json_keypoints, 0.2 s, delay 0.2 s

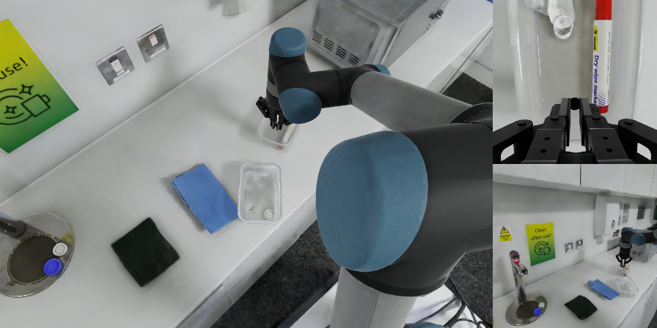R 585 -182 87, 0 0 -100, -90 -43 0, 8. Camera 229 211 832, 37 -29 -88, -63 -78 -1
{"arm": {"points": [585.1, -182.2, 206.9, 597.4, -175.9, 86.9, 572.4, -187.9, 86.9]}}

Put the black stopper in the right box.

{"arm": {"points": [584.7, -182.0, 175.4, 593.9, -177.5, 55.4, 575.8, -186.2, 55.4]}}
